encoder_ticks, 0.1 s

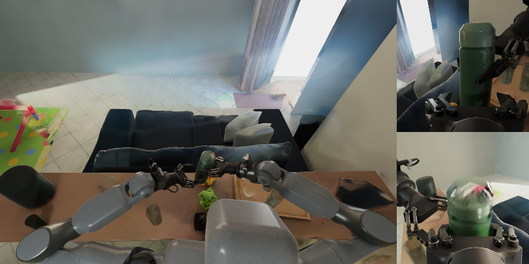R joints 56 29 -82 119 105 -20 -17, 430 56 313, 23 90 -36, 94 -30 -15, 68. L joints 135 6 -115 -135 -94 33 2, 406 78 286, 55 -72 -42, -80 -60 0, 88. Camera -48 57 1104, 66 3 -75, 8 -100 3
2690,2373,1119,3404,3243,1823,1855,68,3587,2112,736,509,974,2427,2074,88

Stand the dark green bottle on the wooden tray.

2690,2373,1119,3404,3243,1823,1855,27,3570,2100,720,507,958,2449,2086,89
